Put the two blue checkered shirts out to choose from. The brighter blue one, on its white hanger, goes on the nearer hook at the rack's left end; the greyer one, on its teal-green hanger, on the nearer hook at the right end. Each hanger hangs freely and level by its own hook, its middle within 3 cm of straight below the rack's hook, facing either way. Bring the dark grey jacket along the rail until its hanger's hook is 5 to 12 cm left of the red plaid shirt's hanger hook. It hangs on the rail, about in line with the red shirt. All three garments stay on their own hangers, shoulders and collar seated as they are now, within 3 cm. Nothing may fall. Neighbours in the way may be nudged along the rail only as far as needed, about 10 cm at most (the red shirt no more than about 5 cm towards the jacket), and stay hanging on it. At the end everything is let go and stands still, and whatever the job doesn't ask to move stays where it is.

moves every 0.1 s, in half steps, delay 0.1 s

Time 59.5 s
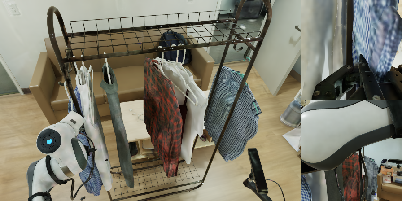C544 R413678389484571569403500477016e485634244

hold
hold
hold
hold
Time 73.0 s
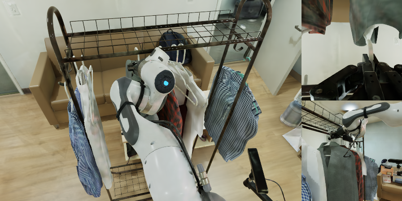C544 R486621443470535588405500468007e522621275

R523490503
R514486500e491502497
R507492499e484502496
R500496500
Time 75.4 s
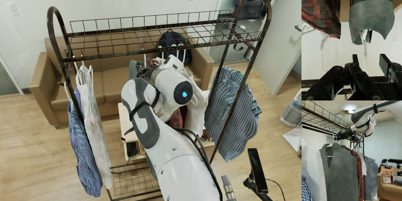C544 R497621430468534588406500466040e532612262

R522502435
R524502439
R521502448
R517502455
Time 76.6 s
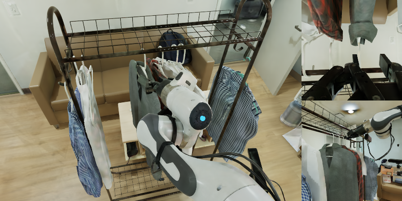C544 R505621408468534588406500466040e553606244

R507500490
R506502491
R503502494
R503502497
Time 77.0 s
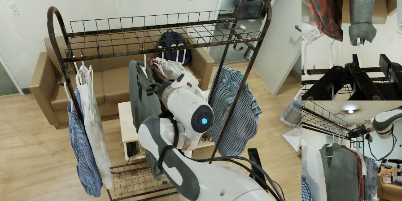C544 R505621406468534588406500466040e554606243

hold
hold
hold
hold
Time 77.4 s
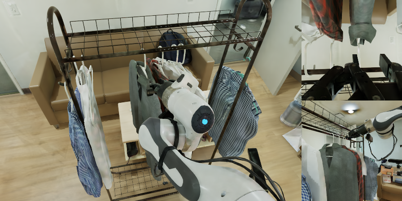C544 R505621406468534588406500466040e554606242

hold
hold
hold
hold
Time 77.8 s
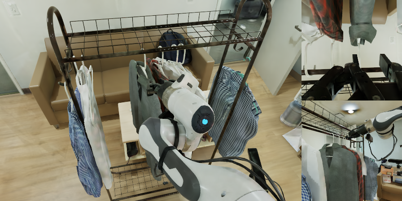C544 R506621406468534588406500466040e554606242

hold
hold
hold
hold
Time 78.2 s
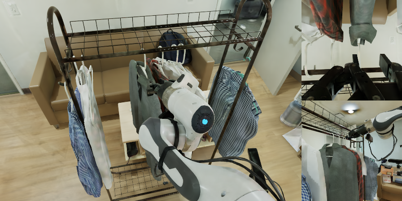C544 R506621406468534588406500466040e554606242

done
